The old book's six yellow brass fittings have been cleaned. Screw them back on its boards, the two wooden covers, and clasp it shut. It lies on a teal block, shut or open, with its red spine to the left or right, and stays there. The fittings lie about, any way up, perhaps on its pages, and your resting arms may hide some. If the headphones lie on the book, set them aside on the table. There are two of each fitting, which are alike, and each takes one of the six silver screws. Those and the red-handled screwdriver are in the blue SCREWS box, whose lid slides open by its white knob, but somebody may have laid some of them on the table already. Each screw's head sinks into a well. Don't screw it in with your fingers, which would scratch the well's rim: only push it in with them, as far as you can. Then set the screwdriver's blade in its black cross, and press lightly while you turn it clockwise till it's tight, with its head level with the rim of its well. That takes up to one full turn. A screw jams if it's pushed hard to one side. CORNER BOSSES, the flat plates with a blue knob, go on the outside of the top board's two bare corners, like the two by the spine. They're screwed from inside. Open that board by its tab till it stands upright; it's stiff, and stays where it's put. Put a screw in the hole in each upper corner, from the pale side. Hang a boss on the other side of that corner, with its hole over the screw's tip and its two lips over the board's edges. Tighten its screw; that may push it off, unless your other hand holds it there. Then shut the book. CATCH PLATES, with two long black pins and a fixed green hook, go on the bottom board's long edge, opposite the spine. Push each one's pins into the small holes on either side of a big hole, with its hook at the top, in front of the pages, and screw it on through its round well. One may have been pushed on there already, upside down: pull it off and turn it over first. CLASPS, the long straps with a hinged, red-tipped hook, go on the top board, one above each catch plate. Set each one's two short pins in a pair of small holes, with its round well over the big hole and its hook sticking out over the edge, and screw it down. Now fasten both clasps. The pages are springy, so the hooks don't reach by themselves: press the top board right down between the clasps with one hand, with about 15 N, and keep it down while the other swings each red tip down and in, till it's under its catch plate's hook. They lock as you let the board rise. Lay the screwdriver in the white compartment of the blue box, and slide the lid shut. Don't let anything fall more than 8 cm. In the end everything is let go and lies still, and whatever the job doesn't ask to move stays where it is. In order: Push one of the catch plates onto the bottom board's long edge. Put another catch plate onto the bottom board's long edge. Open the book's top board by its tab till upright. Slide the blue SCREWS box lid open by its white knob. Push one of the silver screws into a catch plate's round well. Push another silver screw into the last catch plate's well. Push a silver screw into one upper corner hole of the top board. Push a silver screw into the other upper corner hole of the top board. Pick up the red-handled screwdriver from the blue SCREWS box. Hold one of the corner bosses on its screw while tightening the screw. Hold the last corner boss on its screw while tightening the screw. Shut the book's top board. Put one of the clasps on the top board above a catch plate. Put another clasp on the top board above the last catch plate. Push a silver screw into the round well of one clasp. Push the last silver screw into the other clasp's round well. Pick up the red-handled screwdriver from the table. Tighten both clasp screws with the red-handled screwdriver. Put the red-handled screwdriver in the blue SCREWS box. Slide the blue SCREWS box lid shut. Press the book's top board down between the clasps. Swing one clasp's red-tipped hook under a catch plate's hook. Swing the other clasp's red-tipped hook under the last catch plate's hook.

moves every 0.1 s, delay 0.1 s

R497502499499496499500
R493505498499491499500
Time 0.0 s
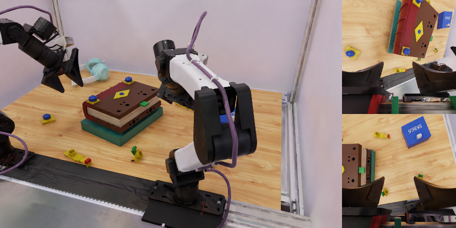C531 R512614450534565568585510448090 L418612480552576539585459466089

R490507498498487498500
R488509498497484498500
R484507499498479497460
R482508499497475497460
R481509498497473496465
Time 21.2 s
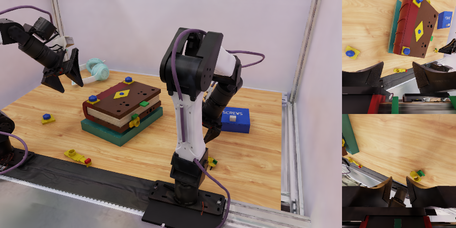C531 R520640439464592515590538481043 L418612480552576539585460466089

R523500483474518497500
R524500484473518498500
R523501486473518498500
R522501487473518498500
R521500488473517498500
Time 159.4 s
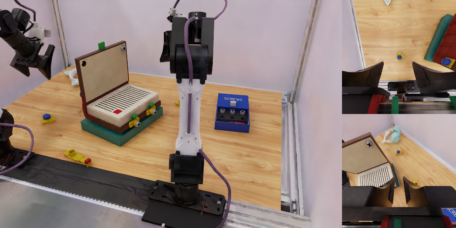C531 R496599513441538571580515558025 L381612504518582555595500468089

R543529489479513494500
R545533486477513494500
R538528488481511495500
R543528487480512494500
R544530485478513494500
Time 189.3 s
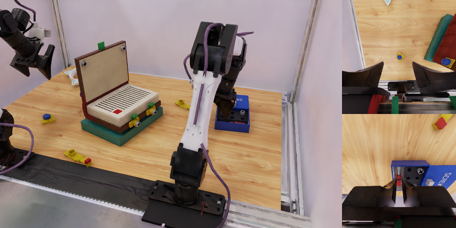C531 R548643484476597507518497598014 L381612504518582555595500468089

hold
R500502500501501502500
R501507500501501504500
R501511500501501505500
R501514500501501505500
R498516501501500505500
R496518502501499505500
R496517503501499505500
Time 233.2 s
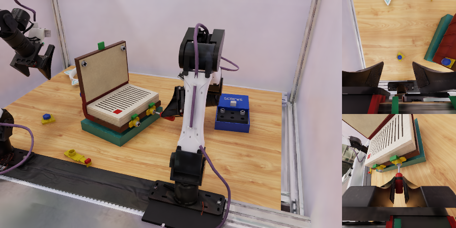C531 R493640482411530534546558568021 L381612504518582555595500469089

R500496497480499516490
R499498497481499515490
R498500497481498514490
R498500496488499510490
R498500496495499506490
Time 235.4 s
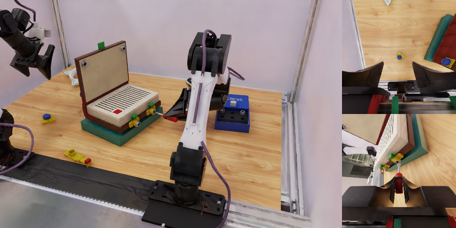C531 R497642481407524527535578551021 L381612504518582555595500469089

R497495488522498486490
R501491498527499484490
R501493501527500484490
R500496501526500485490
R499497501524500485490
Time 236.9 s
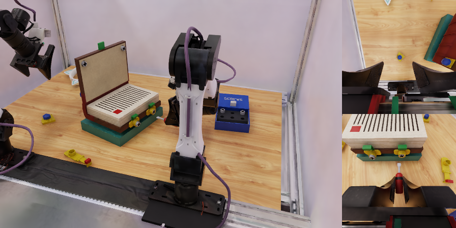C531 R497642476424538553556496583021 L381612504518582555595500469089

R503494504528501482490
R503493504529501482490
R503492504529501482490
R503491505529501482490
R504492505529501482490
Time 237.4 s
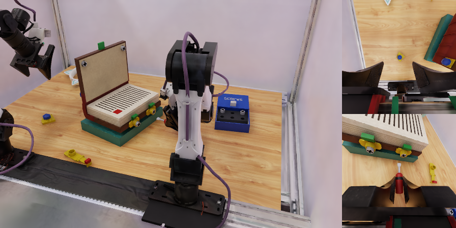C531 R496643475431536563553465577021 L381612504518582555595500469089

R504493505529501482490
R502487510524501486490
R499483515518501491490
R497483515512501494490
R496488511508500496490
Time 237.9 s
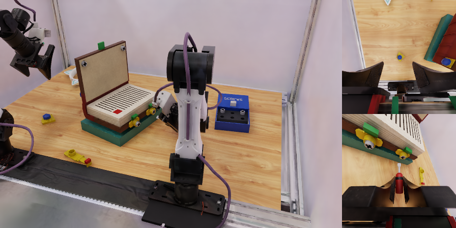C531 R495641477436530570546441567021 L381612504518582555595500469089

R497492508505500497490
R498493507505500498490
R499494506504501498490
R500494506504501498490
R500493506504501498490
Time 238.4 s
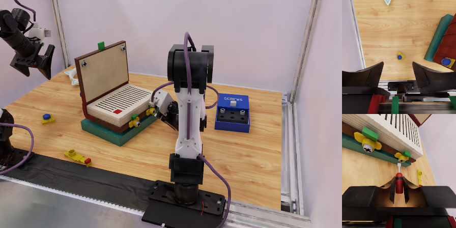C531 R494641478435530570544440566021 L381612504518582555595500469089

R501493506504501499490
R500493506504501499490
R500494505504501499490
R499493505504501499490
R499493506504501499490
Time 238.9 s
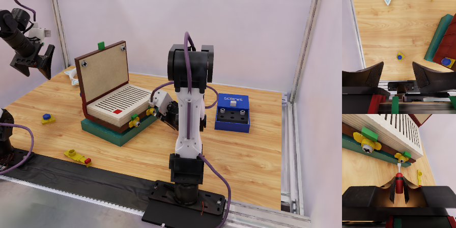C531 R494641478435530570544439566021 L381612504518582555595500469089

R499493505504501499490
R500493505503501499490
R501493505503501499490
R501493505503501500490
R501494504503501500490
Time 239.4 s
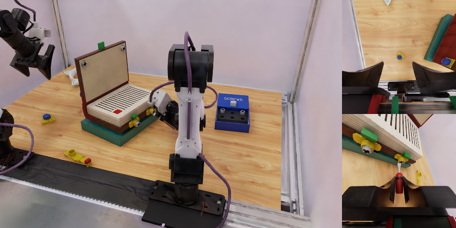C531 R493640479436529571544438565021 L381612504518582555595500469089

R501495503
R501495503
R500497501
hold
hold
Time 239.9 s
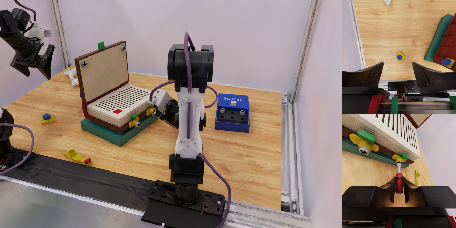C531 R494639479436528572544437564021 L381612504518582555595500469089

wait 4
R500501500
R499501500
hold
R499501501
R499501501
hold
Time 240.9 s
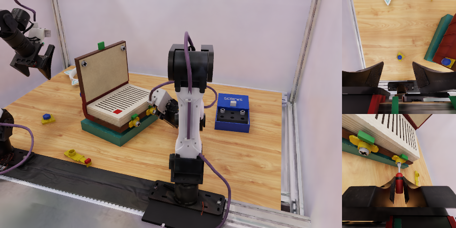C531 R493639480436527572544436563021 L381612504518582555595500469089

R498501502
R498501502
R497501503
R497500503
R498500503
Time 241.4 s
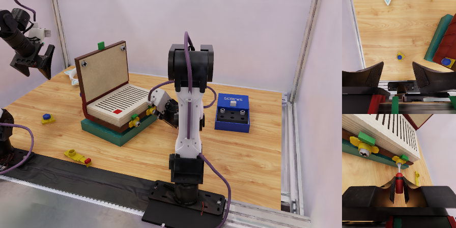C531 R492639480436528572544437564021 L381612504518582555595500469089

R499500503
R500500503
R500500503
R500500502
hold
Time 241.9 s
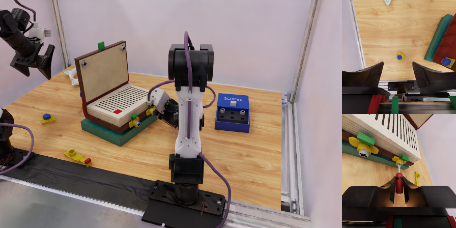C531 R492639480436528572544437564021 L381612504518582555595500469089

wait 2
R501498500493500504490
R501498500486500509490
R500499500479500513490
R499501499476499516490
R499501498475498516490
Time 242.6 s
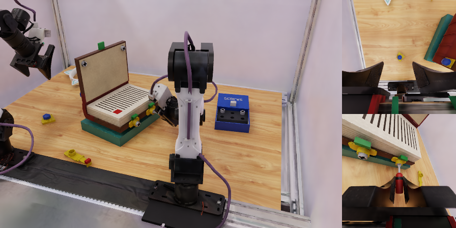C531 R492639481433531568550451572021 L381612504518582555595500469089

R501501498474499516490
R501501497474499516490
R500501496475499517490
R501500495475499517490
R501500495475499517490
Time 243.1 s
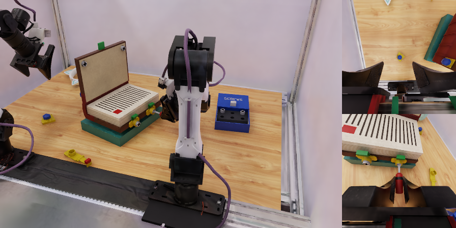C531 R493639481426536557555484582021 L381612504518582555595500469089

R501500495475499517490
R501500495475499517490
R501499495475499517490
R501499495475499517490
R501499495476499517490
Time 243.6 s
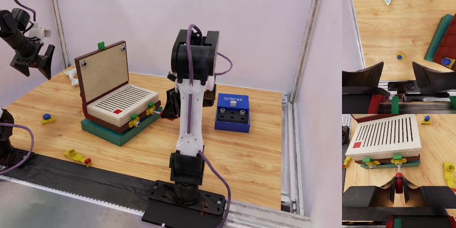C531 R493639482419536546554519582021 L381612504518582555595500469089

R500498495476499517490
R501498495476499517490
R501498495476499518490
R501497495476500518490
R501497495477500517490
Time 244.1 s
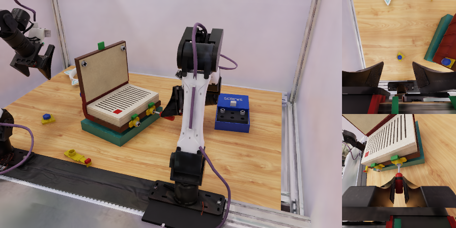C531 R493639482412532536548549573021 L381612504518582555595500469089

R501497496477500517490
R500500500500500500490
R500500500500500500490
R501499499504500497490
R503499500
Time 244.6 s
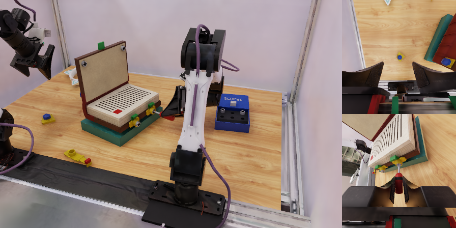C531 R493640482410529531543562566021 L381612504518582555595500469089

R503499500
R501501498504500495490
R500503496508500492490
R511501492507501493490
R522499489506502495490
R522501474507502493490
R519503460509502490490
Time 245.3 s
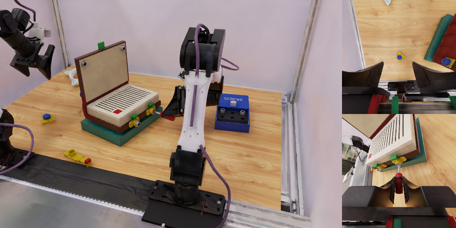C531 R496640482411532534546555570021 L381612504518582555595500469089

R510503456509501490490
R498498452511499490490
R494498454513499489490
R487500453514499489490
R483500458514499489490
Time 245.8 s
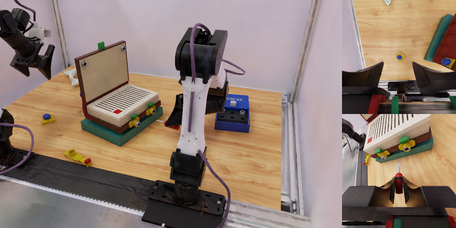C531 R496641465417539539553538576021 L381612504518582555595500469089

R486500473512499492490
R484501480510500493490
R483503483507501495490
R482505481505501496490
R485502484505501496490
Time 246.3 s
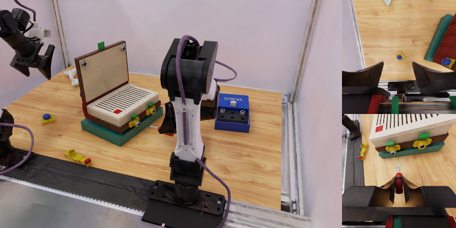C531 R490640458421542545556518581021 L381612504518582555595500469089

R491503490503502498490
R493504494
R494504496
R493504498497500502490
R492504497497499502490
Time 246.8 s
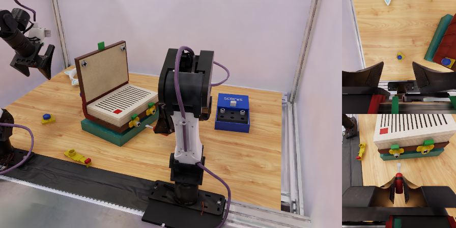C531 R488639458423541549557511581021 L381612504518582555595500469089

R492504498497499502490
R493503497497499502490
R495503497497500502490
R497503496497500501490
R498503495497500501490
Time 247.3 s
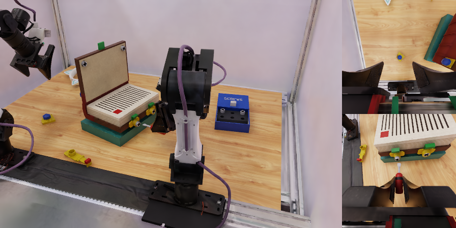C531 R486639459422540548557512581021 L381612504518582555595500469089

R498504494
R499504494
R499504494
R499504494
R499504494
R499504494
R499503494
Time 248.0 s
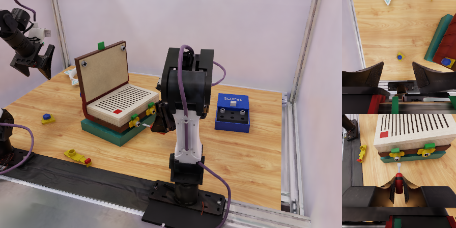C531 R486639459422541548557513581021 L381612504518582555595500469089

R499503495
R499502496
R499501497
hold
hold
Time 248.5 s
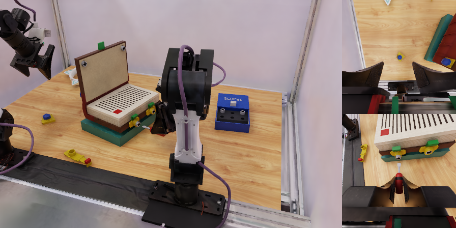C531 R485640458422542547557515581021 L381612504518582555595500469089

hold
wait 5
R501498501499500504490
R502497501496500507490
R503496502494500511490
R504496503492501512490
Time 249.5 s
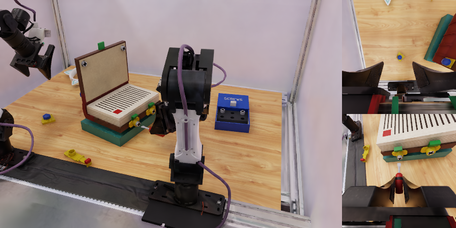C531 R485640457420539545555520581021 L381612504518582555595500469089

R504494505488500514490
R503491507485500515490
R499494507487499511490
R495498502491500507490
R492500499495500503490
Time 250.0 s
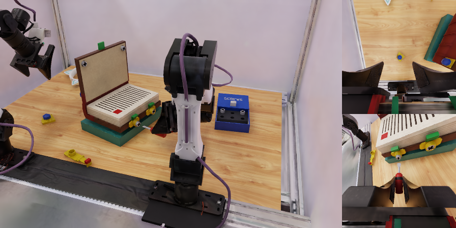C531 R486641458415534540552538577021 L381612504518582555595500469089

R492499503497500502490
R492498505
R494498507
R497499506
R499500506
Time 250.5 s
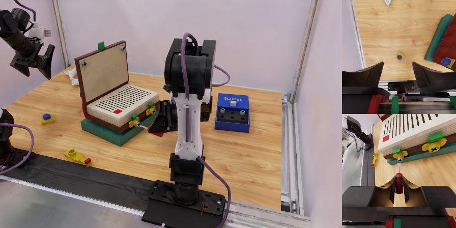C531 R483640458414533539550541576021 L381612504518582555595500469089

R500501505
R500501504
R499502504
R499502504
R500502504
